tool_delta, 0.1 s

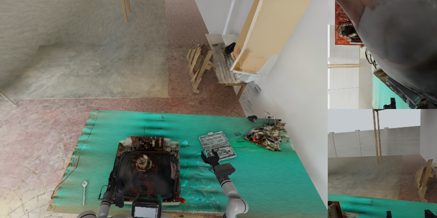R 287 949 466, -21 28 94, 98 3 21, 62. L -333 1188 402, -4 37 93, 1 93 -37, 61. Camera 1310, 1 76 65, 100 -2 0

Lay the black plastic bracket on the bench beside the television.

L500500508500500499501
